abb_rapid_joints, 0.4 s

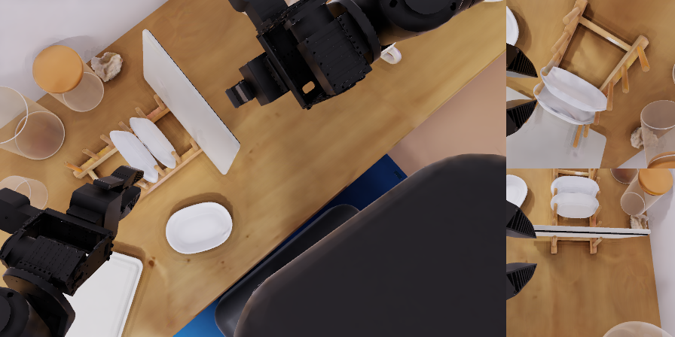R joints -66 -62 85 -140 -138 7 -69, 333 -104 237, 31 21 -93, 0 -97 -22, 27. L joints -78 66 -117 -125 155 -9 28, 354 119 128, 25 -49 -83, 47 -69 55, 25. Camera 159 24 887, 12 -9 -99, -63 -78 0
T_ROB_R: MoveAbsJ [-65.9,-61.8,85.1,-139.5,-138.3,7.4,-69.4], vmax, fine, tool0;
T_ROB_R: g_MoveTo 27.4;
T_ROB_L: MoveAbsJ [-78.4,66.0,-116.8,-125.4,155.3,-8.6,28.2], vmax, fine, tool0;
T_ROB_L: g_MoveTo 25.0;

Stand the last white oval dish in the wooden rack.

T_ROB_R: MoveAbsJ [-66.2,-68.8,84.5,-141.6,-138.9,10.9,-66.3], vmax, fine, tool0;
T_ROB_R: g_MoveTo 27.9;
T_ROB_L: MoveAbsJ [-78.4,58.7,-114.6,-132.8,162.0,-28.0,42.5], vmax, fine, tool0;
T_ROB_L: g_MoveTo 25.7;
